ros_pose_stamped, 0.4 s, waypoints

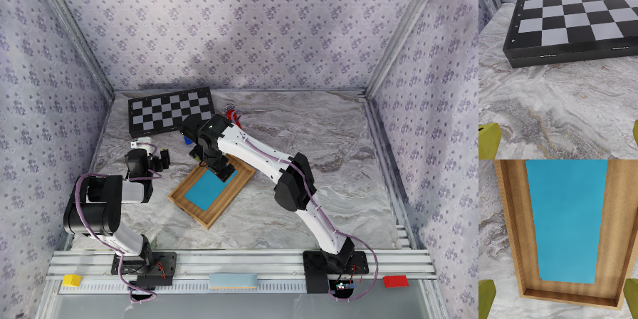R 281 92 129, 9 12 -99, -61 -78 -15, 93. L 380 333 66, 87 16 -46, 16 -99 -4, 93. Camera -173 -7 955, 51 1 -86, 0 -100 -1
right_pose: {position: {x: 0.2809, y: 0.0917, z: 0.1287}, orientation: {x: -0.942, y: 0.326, z: -0.022, w: 0.074}}
right_gripper: {position: 0.0926}
left_pose: {position: {x: 0.3796, y: 0.3327, z: 0.0655}, orientation: {x: -0.853, y: -0.057, z: -0.515, w: 0.057}}
left_gripper: {position: 0.0930}

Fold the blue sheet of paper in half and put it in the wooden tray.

right_pose: {position: {x: 0.2761, y: 0.0851, z: 0.1459}, orientation: {x: -0.942, y: 0.326, z: -0.023, w: 0.078}}
right_gripper: {position: 0.0930}
left_pose: {position: {x: 0.3798, y: 0.3327, z: 0.0658}, orientation: {x: -0.853, y: -0.057, z: -0.515, w: 0.057}}
